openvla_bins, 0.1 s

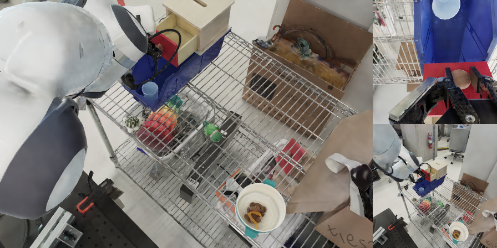R -88 -203 960, 35 8 93, -74 -59 33, 32. Camera 925, 0 -49 -87

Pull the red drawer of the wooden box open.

128 128 128 128 128 128 190
